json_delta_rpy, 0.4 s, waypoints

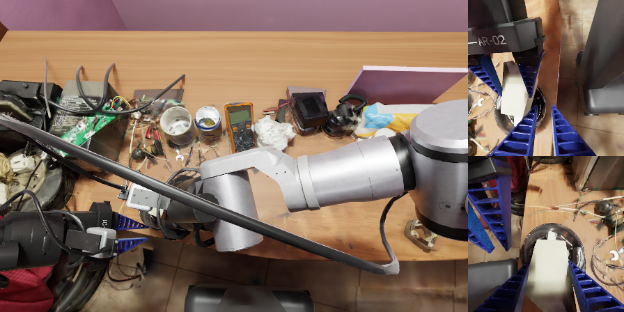R 218 178 80, 6 60 -80, 99 -11 -1, 56. L 160 212 104, 10 -71 -69, -98 4 -18, 22. Camera 133 4 703, 32 4 -95, 3 -100 -3

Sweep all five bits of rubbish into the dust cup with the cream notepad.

{"right": {"position": {"x": 5.0, "y": -42.2, "z": 11.1}, "rotation": {"roll": 2.9, "pitch": -0.4, "yaw": -0.8}, "grip": 0.43}, "left": {"position": {"x": 0.2, "y": 0.1, "z": 0.0}}}
